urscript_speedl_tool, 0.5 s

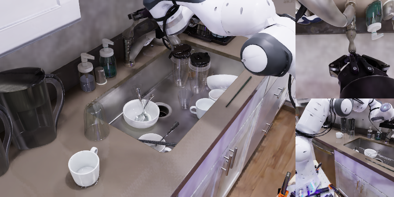R -67 525 1214, -70 43 57, -63 0 -78, 6. Camera 768, 0 62 78, 100 0 0

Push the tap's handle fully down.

speedl(in_tool([0.012, 0.001, -0.007, 0.00, 0.03, 0.01]), a=5)
rq_move(238)
